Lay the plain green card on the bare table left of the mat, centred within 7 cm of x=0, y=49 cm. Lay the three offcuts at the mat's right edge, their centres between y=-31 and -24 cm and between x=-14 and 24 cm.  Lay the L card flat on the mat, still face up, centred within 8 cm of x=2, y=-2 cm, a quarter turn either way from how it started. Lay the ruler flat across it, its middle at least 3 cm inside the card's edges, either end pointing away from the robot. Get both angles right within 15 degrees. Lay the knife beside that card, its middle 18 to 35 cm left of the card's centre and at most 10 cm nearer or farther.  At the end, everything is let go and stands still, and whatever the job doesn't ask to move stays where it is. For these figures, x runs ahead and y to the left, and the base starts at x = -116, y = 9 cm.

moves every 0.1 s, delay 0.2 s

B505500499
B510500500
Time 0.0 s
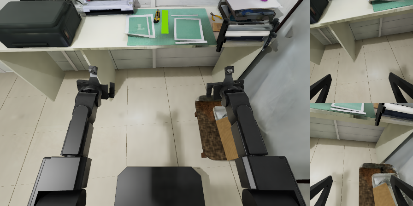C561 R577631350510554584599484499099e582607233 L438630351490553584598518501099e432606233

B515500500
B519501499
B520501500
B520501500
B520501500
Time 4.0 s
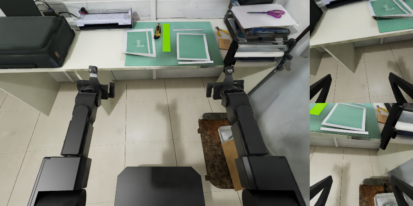C561 R577633351509554584599484500099e583609234 L438632351490553584598518501099e433608233

B520502500
B520502500
B520502500
B520502500
B520502500
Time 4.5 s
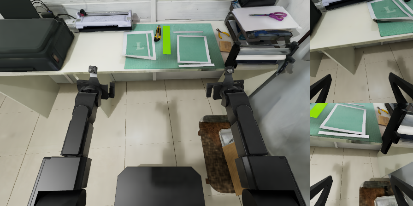C561 R576631352509554584599484500099e582607234 L436630351489553584598518502099e432607233

B521502500
B521502500
B521502500
B520502500
B520502500
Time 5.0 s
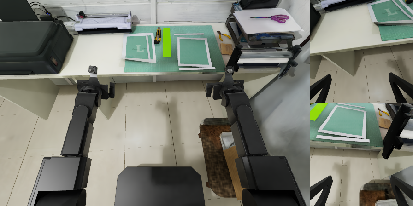C561 R574634349510554584599484499099e579610231 L435633349490553584598518501099e429609232

B520502500
B520502500
B520502500
B520502500
B520502500
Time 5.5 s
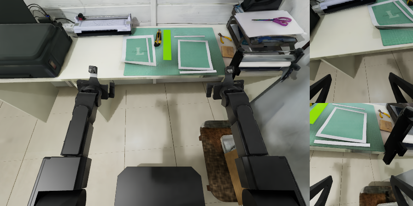C561 R573628349510554584599484499099e579604231 L434627349490553584598518501099e429603231

B520502500
B520502500
B521502500
B521502500
B521502500
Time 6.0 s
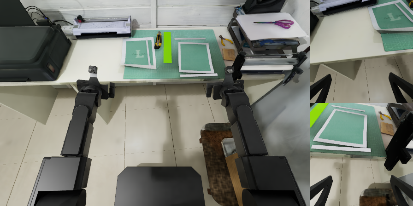C561 R580632347510554584599484499099e585608229 L441631347490553584598518501099e435607229

B520502500
B520502500
B520502500
B520502500
B520502500
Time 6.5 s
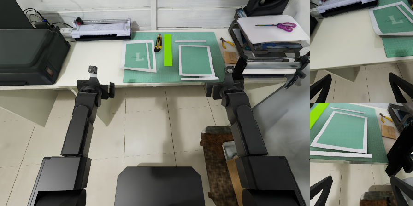C561 R575632350509554584599484500099e582607233 L436631350489553584598518502099e432607232

B520502500
B520502500
B520502500
B520502500
B520502500
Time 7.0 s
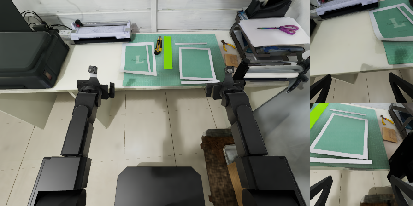C561 R577630350509554584599484500099e584606232 L438629350489553584598518501099e433606232

B520502500
B520502500
B521502500
B521502500
B521502500
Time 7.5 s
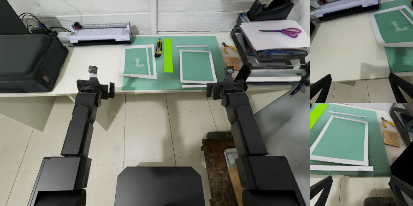C561 R572628352509554584599484499099e578604235 L433627353490553584598518501099e428604235

B520502500
B520502500
B520502500
B520502500
B520502500
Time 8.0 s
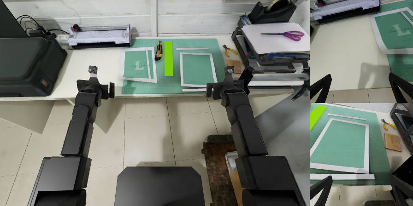C560 R574629350509554584599484500099e581605233 L435628349489553584598518502099e431605231

B520502500
B520502500
B520502500
B520502500
B520502500
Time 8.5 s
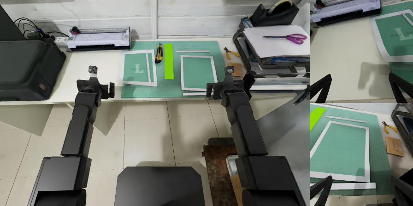C560 R575628351510554584599484499099e580604233 L436627351490553584598518501099e430603233

B520502500
B521502500
B521502500
B521502500
B520502500
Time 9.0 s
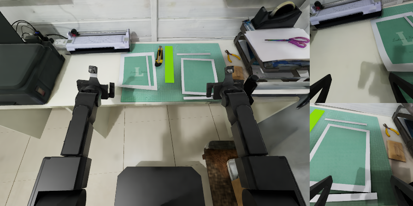C560 R578628349509554584599484500099e585603231 L439627349489553584598518501099e435603231

B520502500
B520502500
B520502500
B520502500
B520502500
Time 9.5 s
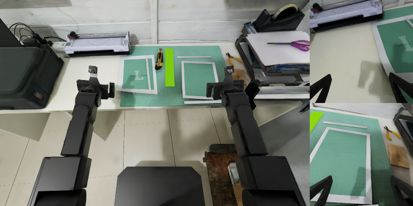C561 R574629348509554584599484500099e581605231 L435628348489553584598518501099e430604230

B520502500
B520502500
B520502500
B521502500
B521502500
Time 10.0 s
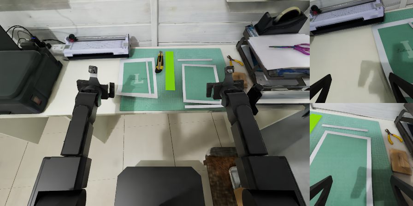C561 R577633348510554584599484499099e582609231 L438632349490553584598518501099e432609231

B521502500
B520502500
B520502500
B520502500
B520502500
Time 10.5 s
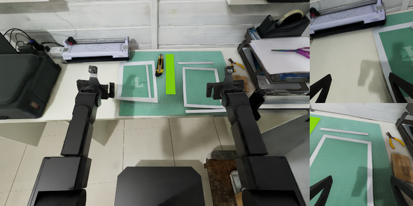C561 R574630349509554584599484500099e580605232 L435628349489553584598518502099e430605231

B520502500
B520502500
B520502500
B520502500
B520502500
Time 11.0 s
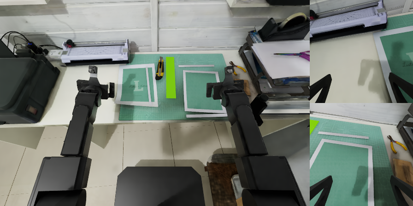C561 R579631351510554584599484499099e584606233 L439629351490553584598518501099e434606234

B520502500
B520502500
B520502500
B520502500
B521502500
